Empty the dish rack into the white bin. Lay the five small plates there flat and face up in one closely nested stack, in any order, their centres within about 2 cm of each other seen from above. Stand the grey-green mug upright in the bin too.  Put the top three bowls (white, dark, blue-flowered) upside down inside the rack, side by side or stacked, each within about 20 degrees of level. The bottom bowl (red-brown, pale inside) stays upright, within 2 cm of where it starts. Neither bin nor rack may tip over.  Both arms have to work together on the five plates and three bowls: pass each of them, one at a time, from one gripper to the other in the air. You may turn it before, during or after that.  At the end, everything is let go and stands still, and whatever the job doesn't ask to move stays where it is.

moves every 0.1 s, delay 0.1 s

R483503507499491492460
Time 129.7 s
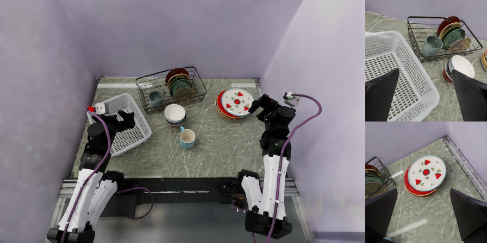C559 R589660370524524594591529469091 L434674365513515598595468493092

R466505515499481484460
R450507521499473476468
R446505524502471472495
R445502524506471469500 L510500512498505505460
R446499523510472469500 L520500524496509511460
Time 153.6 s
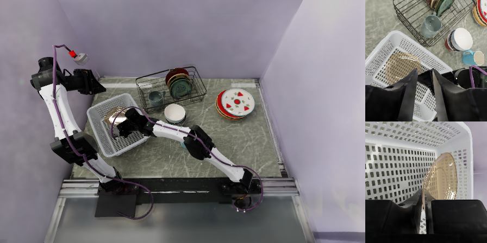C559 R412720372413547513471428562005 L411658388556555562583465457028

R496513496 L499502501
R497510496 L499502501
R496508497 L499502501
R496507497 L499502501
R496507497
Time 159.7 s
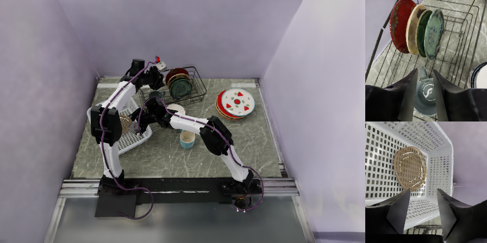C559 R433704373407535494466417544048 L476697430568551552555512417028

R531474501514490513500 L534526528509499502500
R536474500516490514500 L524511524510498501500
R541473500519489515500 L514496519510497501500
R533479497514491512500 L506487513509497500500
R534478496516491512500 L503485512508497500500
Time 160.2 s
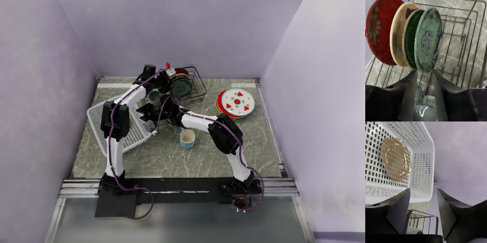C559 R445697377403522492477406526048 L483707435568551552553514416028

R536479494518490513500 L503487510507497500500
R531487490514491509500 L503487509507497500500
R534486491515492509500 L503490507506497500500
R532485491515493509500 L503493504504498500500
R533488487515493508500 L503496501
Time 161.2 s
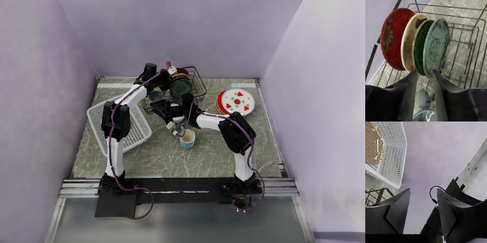C559 R462687378401505487496400493048 L484704438567548557555520419028

R518500490504497501500 L500500498
R517501490503497501500 L500500498
R517503490503497500500 L500500498
R517503490503497500500 L500500498
R515504491502497499500 L500500498
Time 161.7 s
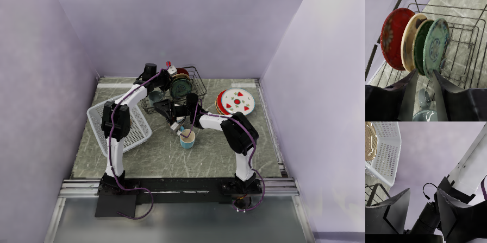C559 R465685378401502485500401485048 L484704438567548557555520419028

R512505491 L500500498
R509507491498498498500 L500500498
R508509492497499498500
R508509492497499497500
R508510492496499497500
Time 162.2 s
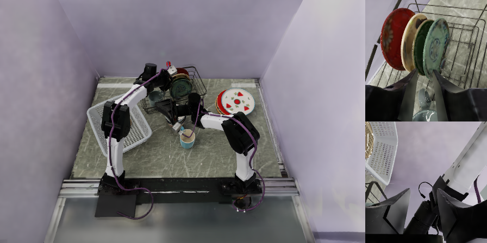C559 R467684377401501484502402483048 L484704438567548557555520419028

R506508494496499497500
R504506497497500498500
R502506499497500498500
R501506500
R500505500
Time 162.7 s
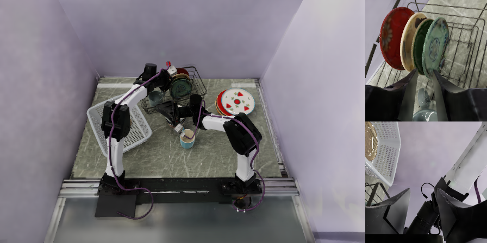C559 R468686375401503483500401485048 L484704438567548557555520419028

R500502501
hold
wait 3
L501502499499500500500
L502504499498500500500
L503506500
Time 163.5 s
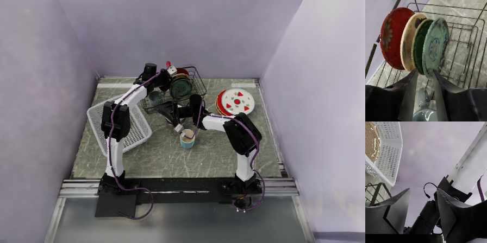C559 R468686375401503483499401486048 L484704437567548557555519419028

L505508502
L507510505
L508513508
L509517511
L510521515
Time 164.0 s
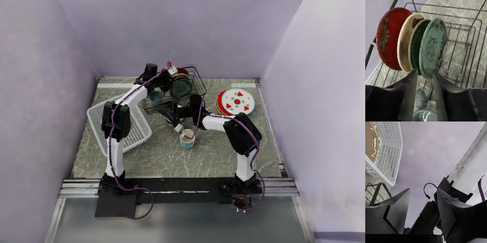C559 R469686375401503483499401486048 L486704437567548556555518418028

L510525518
L510527519
L508525520
L507520522
L505516522502499500495
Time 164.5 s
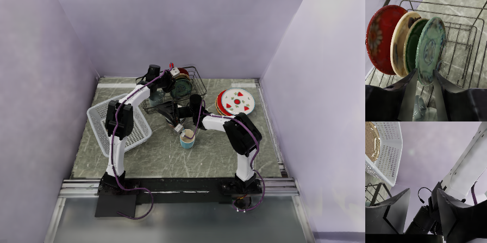C559 R469686375401503483499401486048 L489710440567550555554517418028

L503515520502499500495
L502515516501499500485
L501514513501499500488
L501513512501499500491
L500513511
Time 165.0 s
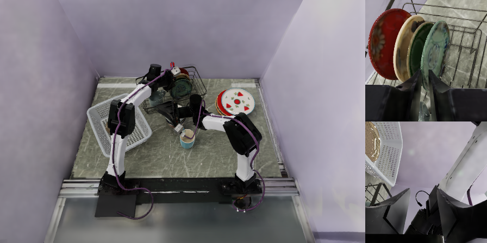C559 R469686375401503483499401486048 L489710442568549555554518418013

L500513511
L500514511
L500513509500499500487
L500509506500499500488
L500502503500499500494
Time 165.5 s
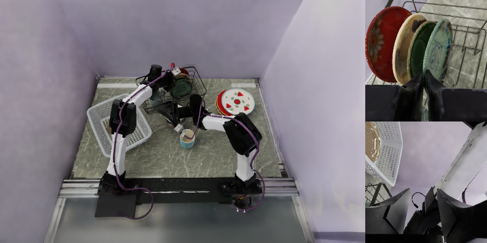C559 R469686375401503483499401486048 L490713444567548556555518418005

L499502501
L499502501
L499502501
L499496501
L499490502501500501496
L499477503503500501496
L499464503506501502496
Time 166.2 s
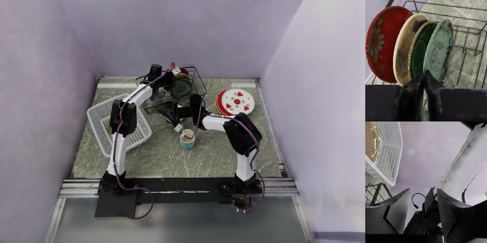C559 R469686375401503483499401486048 L490713445567549556555517418005

L498447503508500502496
L498431502511501502496
L500416498512501501496
L499427497511501501496
L499420492511501501496
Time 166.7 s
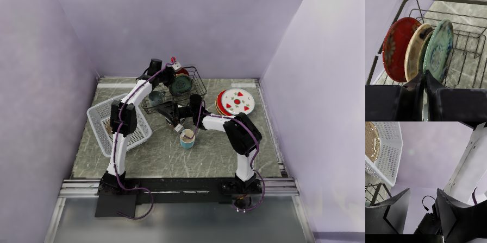C559 R469686375401503483500401486048 L489702446565550557555520419005

L502418482509501501496
L503425482509501500496
L507419475509502499496
L505430477509502499496
L492432472504500496496
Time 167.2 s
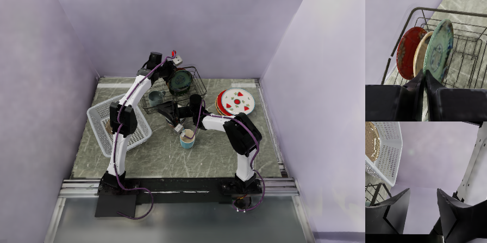C559 R469686375401503483500401486048 L489692444563552558556523420005

L480434466501497493496
L480438472502497493496
L476443473501496492496
L469452475499495490496
L461464470494493489496
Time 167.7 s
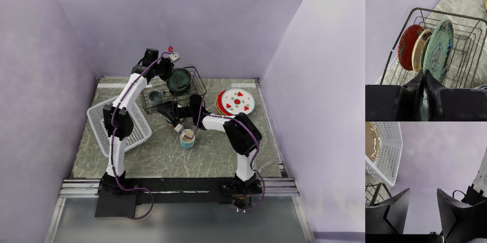C559 R469686375401503483500401486048 L484683437562553558559517421005

L460468468493493489496
L461463467494492487496
L464461464494493486496
L470462464495494487496
L469463463495494486496
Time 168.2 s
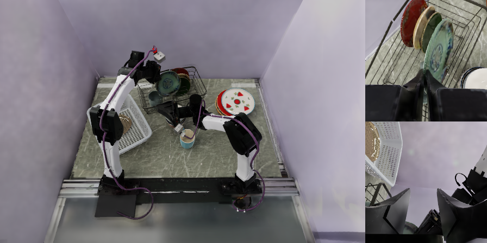C559 R468686375401503483500401486048 L468684428559557557571498429005

L468466462493493486496
L473470463493494486496
L472470463493493486496
L473471460492493485496
L479473462493494486496
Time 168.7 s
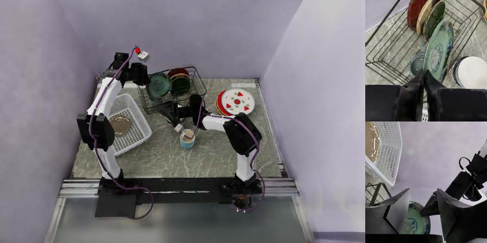C559 R468686375401503483500401486048 L455681419558558558578482440005

L477472459492493485496
L476473457492493484496
L482475460493495486496
L481475458492494485496
L484475458493494485496
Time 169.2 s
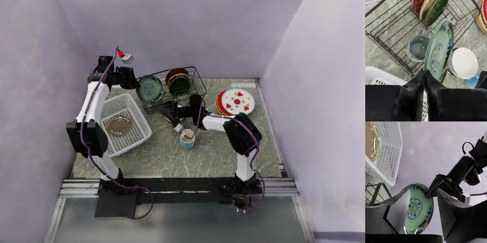C559 R468686375401503483500401486048 L443678411557558559582466455005

L487478458492495485496
L489478459494496487496
L495479462496499488496
L499482464497500489496
L501484466498501490496
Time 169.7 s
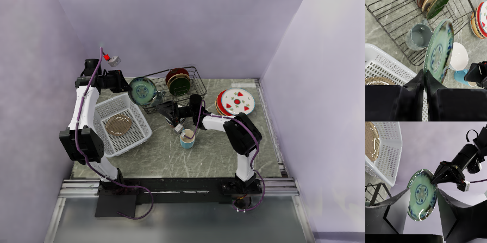C559 R468686375401503483500401486048 L436675402557557559582454466005

L502484470499501491496
L503484472500502492496
L504484474500502493496
L504484474500502493496
L504485474500502493496
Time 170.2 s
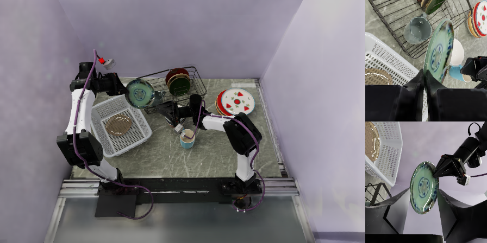C559 R468686375401503483500401486048 L433674398557557559581450470005

L505485475500502493496
L506486478501502493496
L508486480502503494496
L509486482502503494496
L509486484502503494496
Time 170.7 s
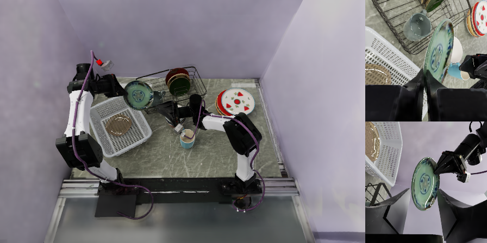C559 R468686375401503483500401486048 L432674395557557559581448472005

L509485484502503495496
L509485484502503495496
L508486486502503495496
L506490489502503496496
L504496495500502497496
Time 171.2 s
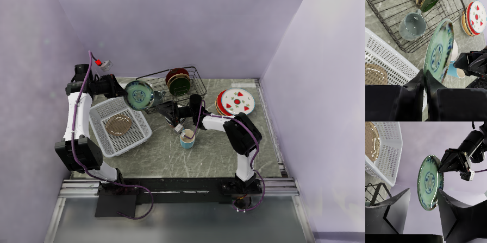C559 R468686375401503483500401486048 L434670392560553559578446468005

L501503499
L500505501
L499505502
L499505503
L499505503
L499505503
L499504503
L499504502
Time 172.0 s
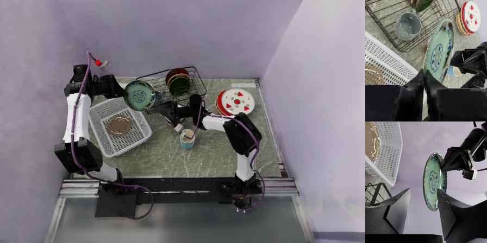C559 R468686375401503483500401486048 L435670391562553558577445468005

L499502502
hold
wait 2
R492502505
R484504510499500499500
R479504513
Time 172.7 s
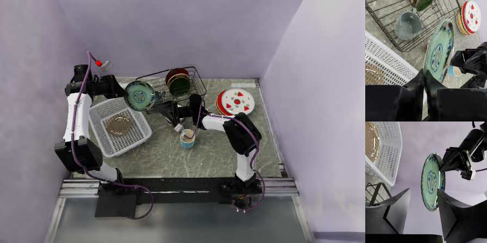C559 R467686377401502483500401485048 L435671391562553558577444468005

R480504511
R481504509
R481503506498500498500
R481504505498500498494
R483505504498500498494
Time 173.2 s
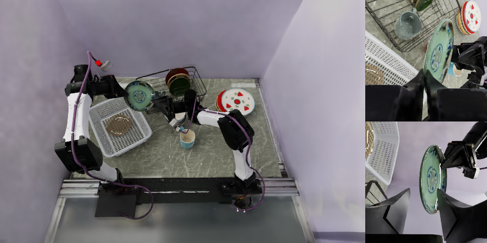C559 R461685383401502483501401484047 L435671391562553558577444468005

R487506502497500498489
R490505500497501498493
R492505498498501498478
R493504497498500498482
R494504497498500498487
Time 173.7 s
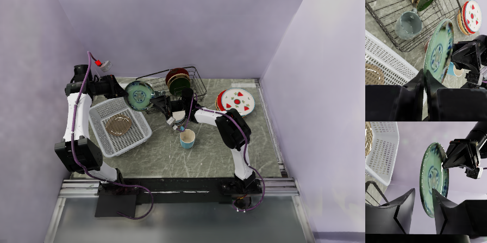C559 R459685385401502483500401485020 L434671391562553558577445469005

R494504496
R495505496
R495505496
R495504496499500498481
R497502498499500499481
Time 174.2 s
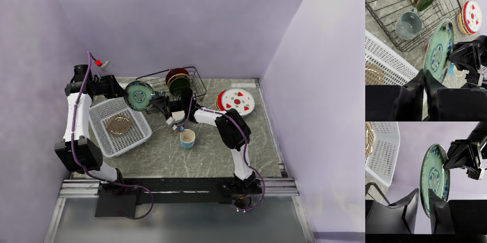C559 R458686384402503483499401486011 L434671391562553558577445469005

R499501500500501500490
R500499501500500500494 L501498500
R501498501501500501494 L501497500
R501498501501500501494 L501497500
R501498501 L501497500502500500520
R501498501 L501497500502500500520
R501497501 L501498500502500500517
